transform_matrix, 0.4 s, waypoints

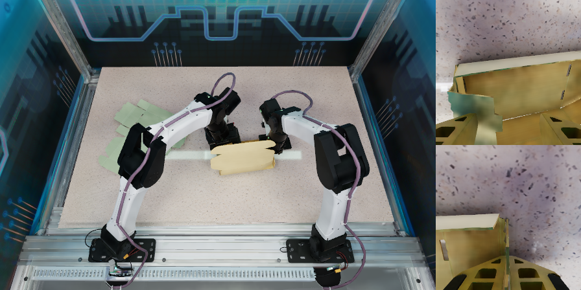R 345 -182 14, 9 1 -100, 15 -99 0, 0. L 336 -22 74, 0 -28 -96, 13 -95 27, 49. Camera -167 7 946, 50 0 -86, 0 -100 0
right matrix: 0.985 0.146 0.092 0.345 0.146 -0.989 0.011 -0.182 0.093 0.002 -0.996 0.014; gripper: 0.000
left matrix: 0.991 0.134 -0.001 0.336 0.128 -0.953 -0.276 -0.022 -0.038 0.273 -0.961 0.074; gripper: 0.049

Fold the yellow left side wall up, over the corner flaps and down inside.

right matrix: 0.984 0.151 0.093 0.345 0.150 -0.989 0.018 -0.179 0.095 -0.004 -0.996 0.014
left matrix: 0.988 0.153 -0.021 0.334 0.143 -0.959 -0.245 -0.032 -0.057 0.239 -0.969 0.055; gripper: 0.050
